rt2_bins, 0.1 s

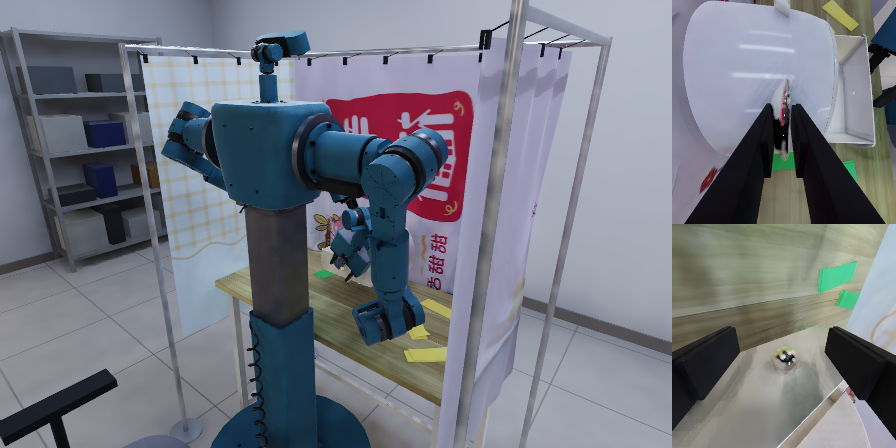R 271 -7 136, 19 55 -81, 0 83 56, 71. L 462 73 266, 0 -53 -85, -100 -1 1, 12. Camera -692 -782 750, 72 60 -34, 64 -77 0

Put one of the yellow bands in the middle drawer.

0 118 123 139 120 139 132 0 128 128 128 128 128 128 230
